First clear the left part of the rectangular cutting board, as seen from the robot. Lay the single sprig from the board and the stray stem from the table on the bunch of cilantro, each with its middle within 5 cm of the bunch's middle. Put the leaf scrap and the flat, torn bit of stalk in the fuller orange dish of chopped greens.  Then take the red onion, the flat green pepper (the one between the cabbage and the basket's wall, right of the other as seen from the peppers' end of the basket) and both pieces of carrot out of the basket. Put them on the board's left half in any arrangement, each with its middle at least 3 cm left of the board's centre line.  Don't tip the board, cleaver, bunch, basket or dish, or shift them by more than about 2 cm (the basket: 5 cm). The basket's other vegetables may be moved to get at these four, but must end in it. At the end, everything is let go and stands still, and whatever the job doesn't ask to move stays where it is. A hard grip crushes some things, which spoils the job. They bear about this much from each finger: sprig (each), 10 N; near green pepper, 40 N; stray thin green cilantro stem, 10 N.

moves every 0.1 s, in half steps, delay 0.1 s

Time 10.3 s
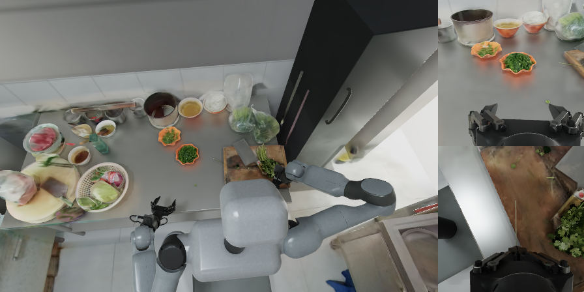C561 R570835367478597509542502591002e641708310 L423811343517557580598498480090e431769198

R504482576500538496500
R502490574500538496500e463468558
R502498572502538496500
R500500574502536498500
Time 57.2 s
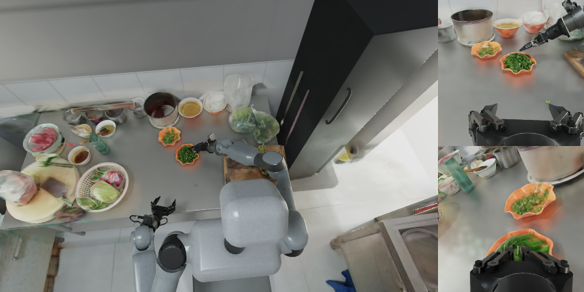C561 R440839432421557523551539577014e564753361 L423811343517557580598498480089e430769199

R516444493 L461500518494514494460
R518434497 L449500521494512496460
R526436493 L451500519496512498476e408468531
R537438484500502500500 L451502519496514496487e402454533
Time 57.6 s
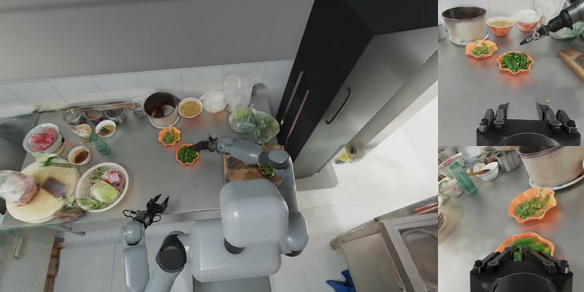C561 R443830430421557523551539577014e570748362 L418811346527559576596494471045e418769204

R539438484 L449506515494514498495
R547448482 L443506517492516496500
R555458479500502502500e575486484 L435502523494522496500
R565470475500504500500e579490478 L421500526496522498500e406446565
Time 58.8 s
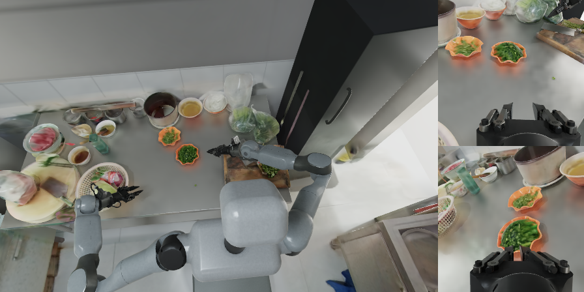C561 R475815415423557527554539574014e608738351 L383811356557564551573488433036e376744239

R572492472500502500500 L422506498497520512500
R570492472500504502500 L420508494495518516500
R570494470 L420508490495518518500
R570494468 L425506488497518520500
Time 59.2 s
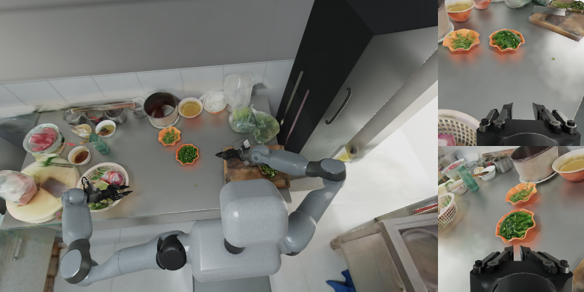C561 R490814408423557528555539574014e621736341 L367812355558571540561494421036e370733254

R570494470500504500500 L423510482495518522500
R570492472 L425512476495518524500
R568494470 L427510476495518526500
R570494472500504500500 L429510474493518528500
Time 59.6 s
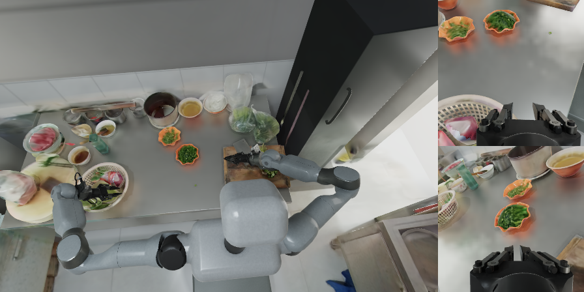C561 R502813401423557529556539573014e631733331 L352813352551581531550502413036e368725263

R570494470 L429508476493520528500
R570494468 L431506478493520528500
R570494470500504500500 L429510474492518530500
R570494470 L431512478492518532500
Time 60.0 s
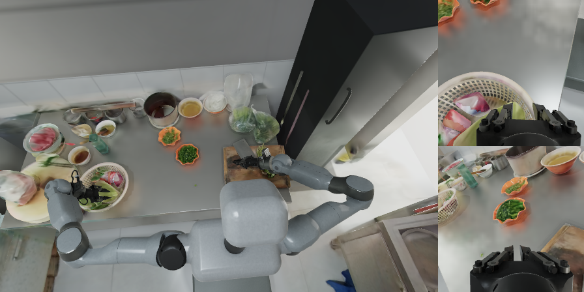C561 R515812395424557530558539572014e639731318 L338815347537591520536506407036e368722268

R570494468 L433510482492518532500
R572494470500504500500 L435512487492518532500
R572494472 L437516487490518532500
R570494470500504500500 L440524491491514526500
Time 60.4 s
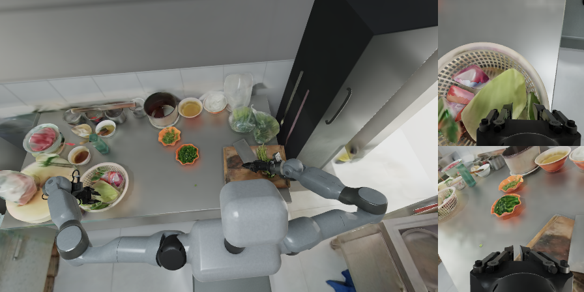C561 R528810389424557531559539571014e645729304 L323818343516598510522507403036e368720270

R570496470 L444532495493512520500
R570496468500504500500 L463524488493506512500
R570496470 L485510487
R570494470498504500500 L496500496
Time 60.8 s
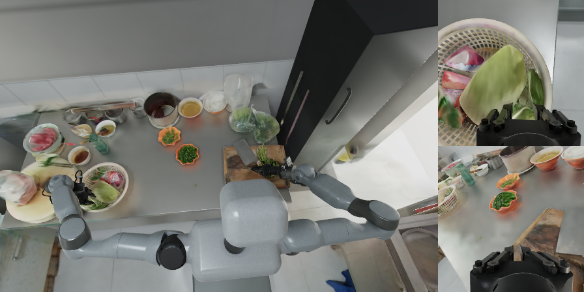C561 R541809382424557533560539570014e648727290 L315823342505600506515505401036e368718275

R570496470
R570494470500504500500
R572494472
R547496484
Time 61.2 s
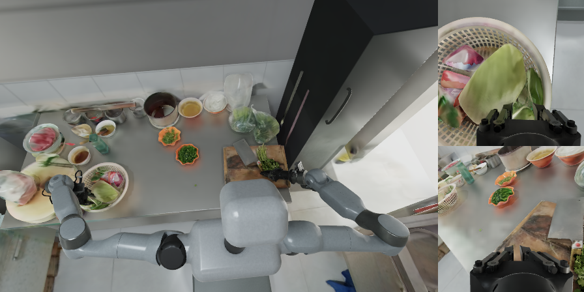C561 R554809375425557533560539569014e649725277 L315823342505600505515505401036e368718276

R543496488
R539494482502502500500
R547498484
R528498491
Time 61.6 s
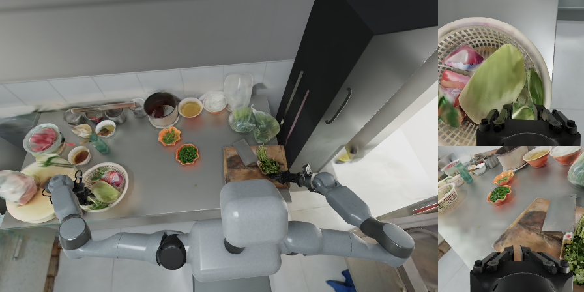C561 R562808372425557534561539569014e648723269 L315822342505600505515505401036e368718276

R522498495
R521496491
R524498491
R520498495
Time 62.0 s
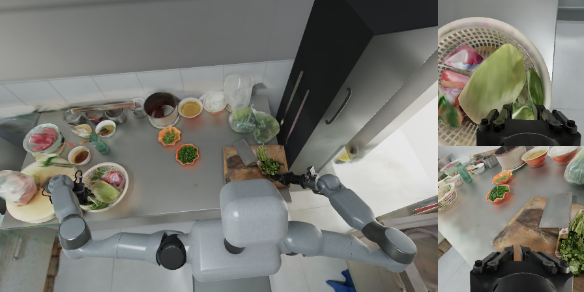C561 R566808370425557535562539568014e648723265 L315822342505600505515505401036e368718276

R516498497
R512498497e497506484
R512498497e497506484
R512498497
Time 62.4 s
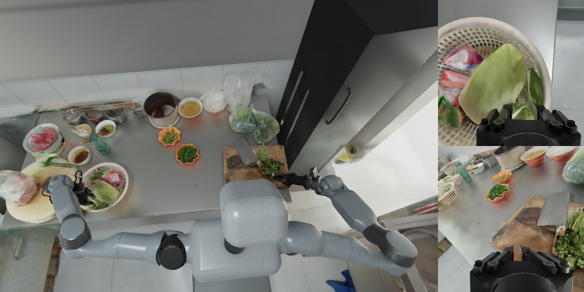C561 R569807369426557535562539568014e647723263 L315822342505600505515505401036e368718276

R512498497500502500500
R510500497
R506500496
hold
